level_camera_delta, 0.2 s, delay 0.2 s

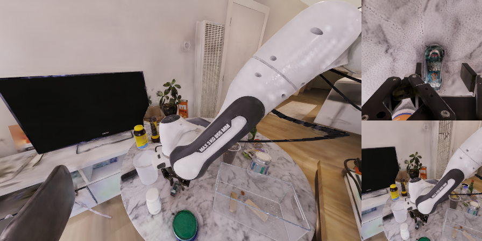R -29 502 335, 3 100 -1, 91 -3 -40, 57. Camera 527, -1 44 90, 100 3 0

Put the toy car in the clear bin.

R493509501501500504496
